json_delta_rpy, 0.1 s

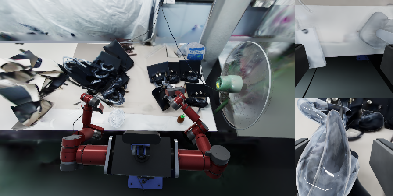R 632 -212 224, 68 19 -71, 26 -97 -1, 57. L 383 426 203, 2 -2 -100, -2 -100 2, 78. Camera -104 -33 1424, 46 2 -89, 5 -100 0

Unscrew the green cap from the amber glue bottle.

{"right": {"position": {"x": -4.5, "y": -1.4, "z": 19.3}, "grip": 1.00}, "left": {"grip": 0.99}}
